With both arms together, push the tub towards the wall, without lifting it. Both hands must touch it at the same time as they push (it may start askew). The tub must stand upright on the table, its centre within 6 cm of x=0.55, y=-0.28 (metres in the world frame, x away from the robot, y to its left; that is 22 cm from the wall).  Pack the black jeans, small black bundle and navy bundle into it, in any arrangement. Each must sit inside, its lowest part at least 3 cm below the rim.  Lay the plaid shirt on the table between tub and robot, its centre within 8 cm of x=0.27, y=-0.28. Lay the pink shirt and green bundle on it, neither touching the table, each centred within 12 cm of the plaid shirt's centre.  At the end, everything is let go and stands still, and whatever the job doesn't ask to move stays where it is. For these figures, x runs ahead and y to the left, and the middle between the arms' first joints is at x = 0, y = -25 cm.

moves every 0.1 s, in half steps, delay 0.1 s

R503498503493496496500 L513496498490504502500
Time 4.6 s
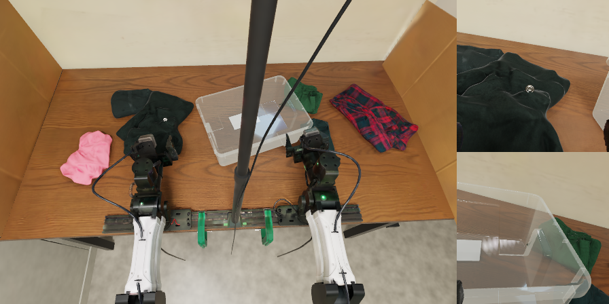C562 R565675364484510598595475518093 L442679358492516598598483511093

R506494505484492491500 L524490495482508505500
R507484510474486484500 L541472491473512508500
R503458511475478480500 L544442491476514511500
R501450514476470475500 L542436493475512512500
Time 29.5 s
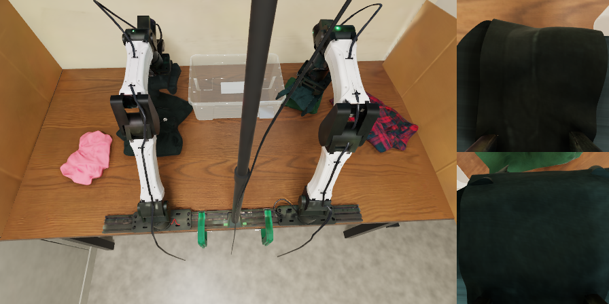C562 R570663400499598519584511447046 L440673429499591540600498507038

R445472536513474498490 L555376502531496499490
R449470535518474498490 L557376503534496499490
R446464540525474499490 L557380509535494497490
R435462552531468499490 L571384509537494496490
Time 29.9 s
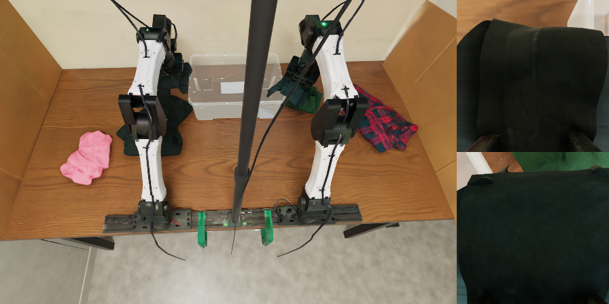C562 R562664407497598521591511459046 L452671429500591541600498506038

R450464536523476499490 L558386508535496494490
R450466536523476499490 L564392505534498493490
R448464544527474500490 L567398502532498492490
R435460552531470499490 L578398504534498490490
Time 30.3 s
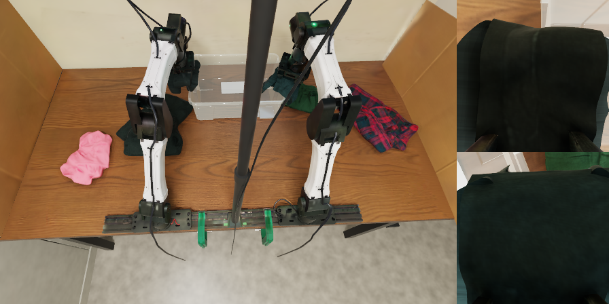C562 R555664413495596529595514471046 L462670430500589545600497506038

R449462535525476499490 L562398500531498490490
R448462536524474498490 L572404499529500486490
R444462543527472498490 L575406501529500486490
R431464554530468497490 L588410502529498483490
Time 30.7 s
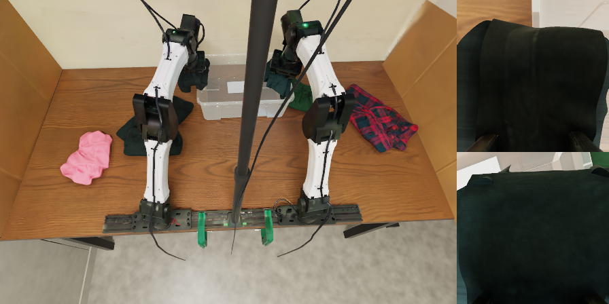C562 R549665420492593536597515484046 L472669431500587549600497505038

R446464535524476498490 L571412500526500486490
R450470530523474496490 L567436502521500486490
R452476534523472496490 L555456508517498488490
R446486540522470493490 L554474512512496490490
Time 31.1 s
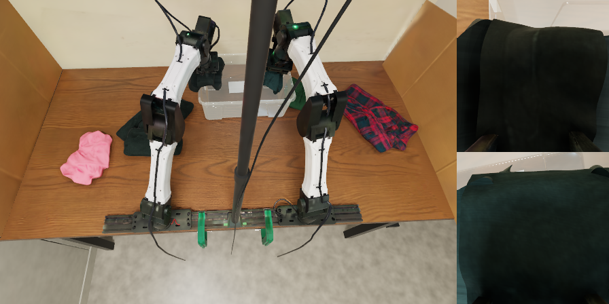C562 R542666427488590542599514496046 L484668430505585552600493503037

R450512530513476495490 L544504511505496494490
R457528523506484497490 L530518514503496497490
R465538517501490499490 L513520515504496498490
R472524510501492499490 L502500515507494498490
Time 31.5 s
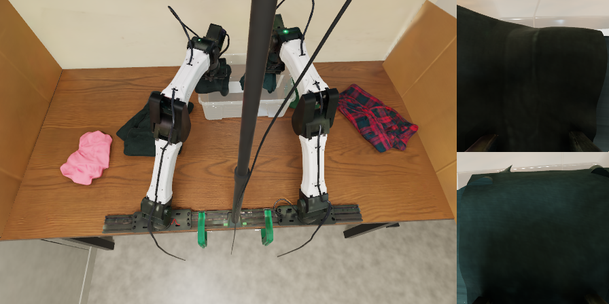C562 R537674432487590543599512506046 L491677430506588547600492503037

R476536502496494496490 L499516510500496500490
R480544498493494496490 L497538509493496502490
R483554498490494496490 L497562509489496503490
R484542496491496497490 L497560506489496503490
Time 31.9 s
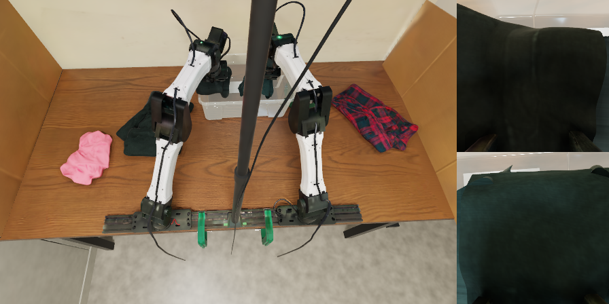C562 R535684433488592536599510506046 L492680431505588546600493503037

R483534498494496497490 L493562505487494505490
R483520498496496499490 L490552505489494503490
R483514498499496499490 L489550506489494503490
R483510501499496499490 L490554505487494502490
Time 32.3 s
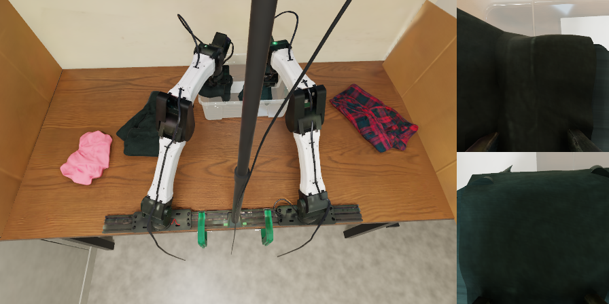C562 R536695432490595529599508505046 L493686431502590543600496503037

R482500502 L489558503486494501490
R483494503503496500490 L485556502487494499490
R482488505504496501490 L480552501487492499490
R482490505503496500490 L476556500486492501490
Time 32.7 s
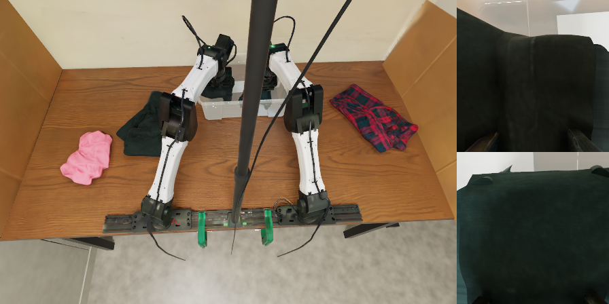C562 R536700431492596525600507505046 L495689431502591542600497501037

R480490506 L475550501486492501490
R482496505503496500490 L476510508496490499490
R482496505 L478496512500490497490
R482494505 L476496511501490499490
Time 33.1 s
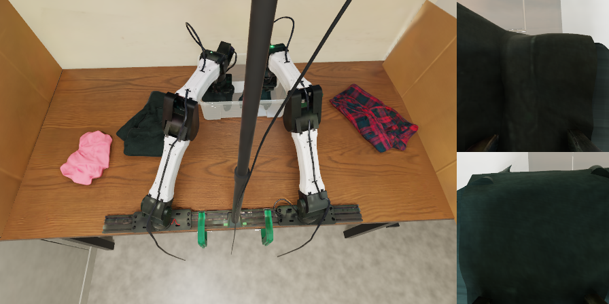C562 R536700432492597525600507505046 L495698430501594535600498501037

R482494502 L476494511501492499490
R483494501 L474496511501492499490
R483494501 L475496509501492499490
R483494501 L473496508500492500490
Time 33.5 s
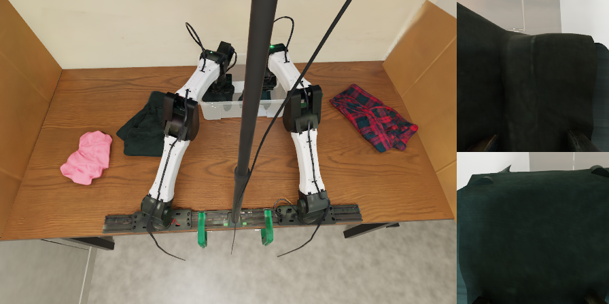C562 R535700432492596525600507505046 L495698430502594535600498501037

R485494502 L475496509500492500490
R490494502 L478496509501492501490
R496492502 L479494511503492503490
R500492500 L481494509503494503490
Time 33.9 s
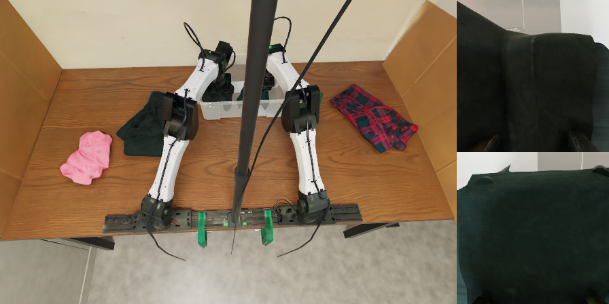C562 R533701432492596525600507507046 L495698430503594534600496502037

R500494500 L485494508503494503490
R500494500 L489496506
R501494501 L496496504
R501494501 L497496503
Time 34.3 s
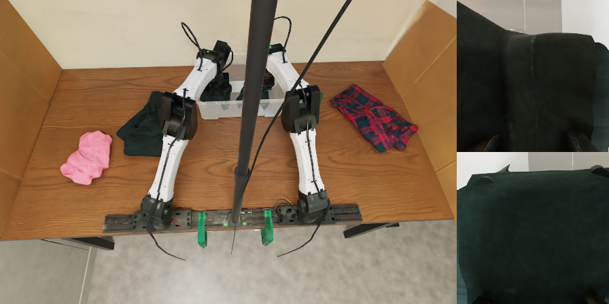C562 R533700432492596526600507507046 L493698431502594534600496505037

R501494501 L500496503
R501494501 L501494501
R501496501 L504494501
R501496501 L506496500
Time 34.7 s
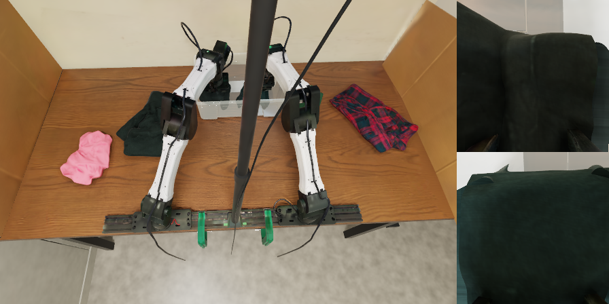C562 R533700432492596526600507507046 L492698431500594535600498506037

R501496501 L506496500
R501496501 L507496498
R500496500 L506496497
R500496500 L507496498
R500496500500500500521 L506496500500502500525
R500496500500500500521 L507496498500502500525
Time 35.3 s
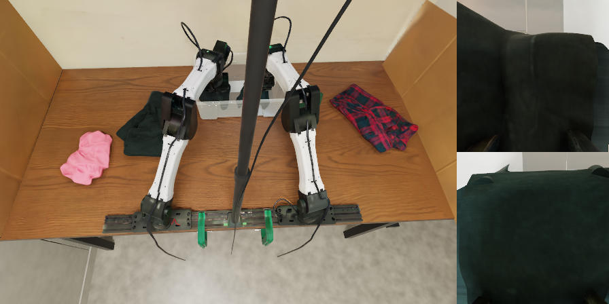C562 R533700432492596526600507507047 L492698431500594535600498506038

R500496500501500501517 L506496500501502499521
L506500500
L506502497
L506502497
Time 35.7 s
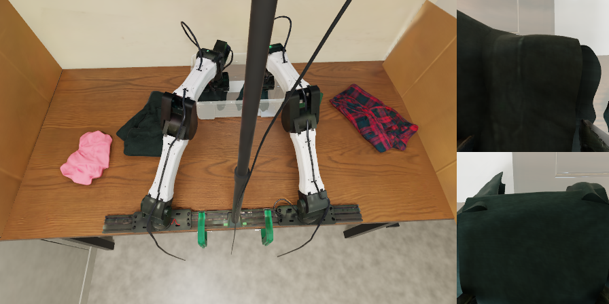C562 R533700432492596526600507507065 L491697431499594535600498506061

R497484509504500501500 L510486507504502496500
R494468519510500504500 L513470515510502495500
R495436520517500505500 L515442511514502494500
R496416516519500506500 L513416507518502492500
R511402500517506505500 L503406494515494490500
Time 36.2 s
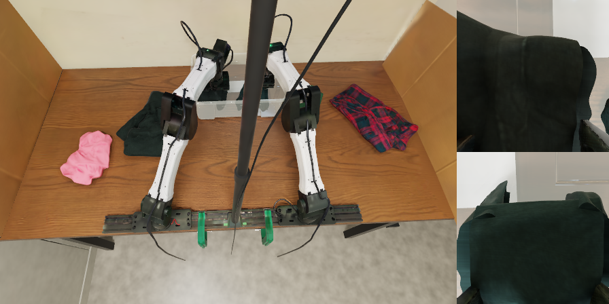C562 R533698433491595528599507507065 L492697431500593536600498506061

R526384486517512505500 L495394485515484487500
R539382473516516504500 L486384476514476485500
R536420476509516503500 L489398482514480488500
R556454475500520500500 L481410482511478488500
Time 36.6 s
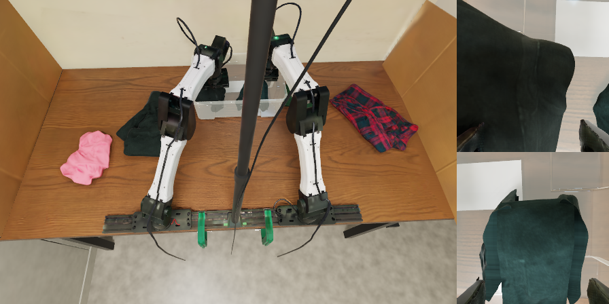C562 R534682432489592536599510506065 L490690429500593537599495513061

R574480473491522497500 L474424476508474488500
R591482467489526498500 L465424467505470488500
R574472479496522499500 L469426474507474490500
R573470480501520499500 L465428479505474491500
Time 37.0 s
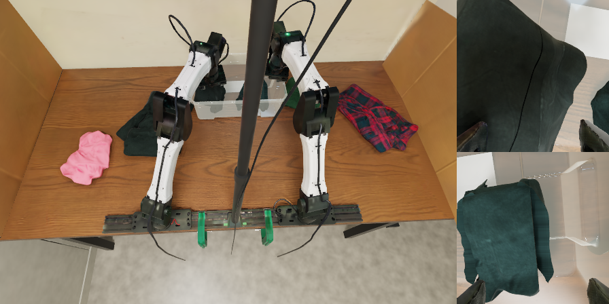C562 R544680427493594533600509496065 L486685426498593536596492526061

R576476477501520499500 L468436476503476491500
R588484475500522497500 L468438473500474489500
R574486484501520499500 L480432484507480490500
R574486484501518499500 L477428487509478487500
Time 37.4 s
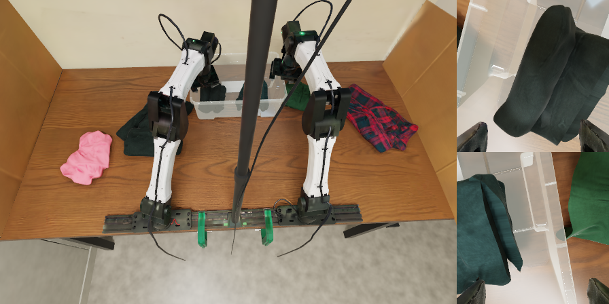C562 R556678424496595532599508487065 L478685421493596527592495540061

R577486481501518499500 L475426485509478487500
R590486477501522499500 L464428477507474487500
R573484483503518497500 L464432483510476490500
R571484482503516497500 L460438482507476490500
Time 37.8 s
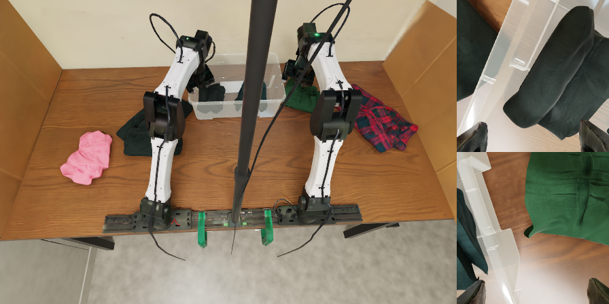C562 R568678421499595531597508478065 L474683419494597524586493551061

R574488479501516499500 L459448473501474493500
R588488475500518497500 L464454472500474492500
R574488482500514497500 L479454481504480490500
R570488480500514497500 L477452481507480490500
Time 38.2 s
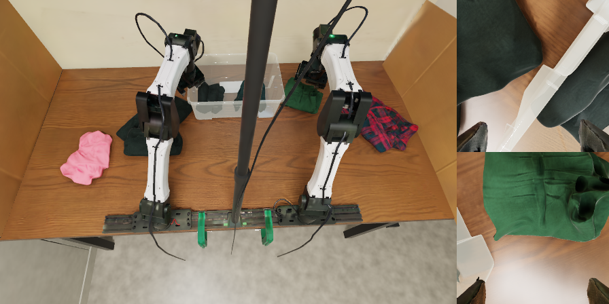C562 R580678419503595530595507468065 L464682416491598518577496563061

R571490476500514497500 L474452476505478488500
R585492470500516497500 L468452467504474487500
R570490475500514497500 L478452474505478488500
R570490478500512497500 L479454472504478487500
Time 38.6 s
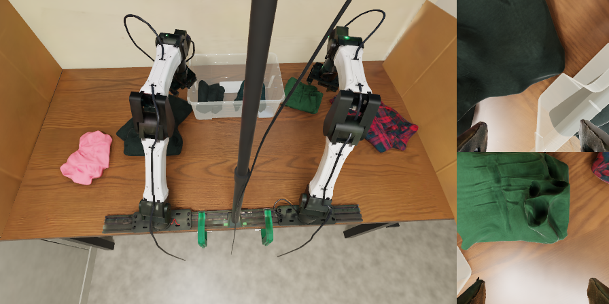C562 R592678416505596529592507460065 L457682413490599514568496573061

R571490479500512497500 L478458471504478487500
R585492473499516499500 L472458469502474486500
R568492476499514499500 L478456474505480488500
R567494480499512499500 L478458477505478488500
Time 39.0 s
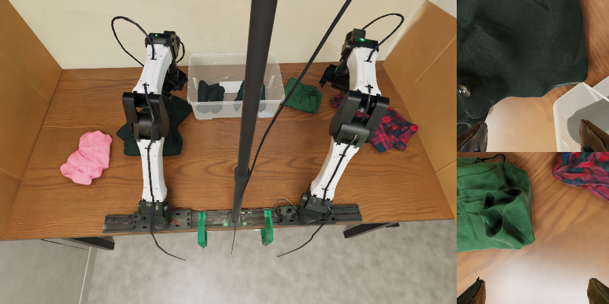C562 R604678413508596527588506453065 L449682410491599509557498582061

R570496483500512497500 L476460473504478487500
R584496483500516497500 L472462469504476487500
R572500487500514497500 L478460474505480488500
R572506487497512497500 L478460474507478490500
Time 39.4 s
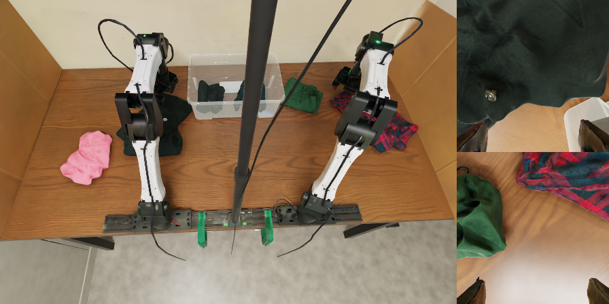C562 R615677409511596526584505446065 L442682406492600504546500589061

R575516487493512499500 L476460473508476488500
R590520482493516499500 L471462470508474488500
R575518487496514499500 L478462477510478490500
R574516484496514499500 L478462477510478490500
